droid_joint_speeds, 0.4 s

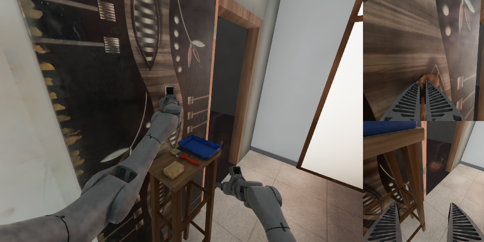R joints -67 0 0 -102 1 -55 0, 533 -225 -377, 77 2 -64, 0 -100 -2, 119. L joints 24 -4 23 -74 -15 28 35, 765 111 70, 99 16 0, 16 -99 0, 10. Base. Camera -113 24 266, 93 0 -37, 0 -100 0

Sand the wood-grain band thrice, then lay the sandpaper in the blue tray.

[0.00, 0.00, 0.00, 0.00, 0.00, 0.00, 0.00, 0.01, 0.00, 0.00, 0.01, 0.07, -0.01, -0.07, -0.01, 1.00, 0.000, 0.000, 0.000]
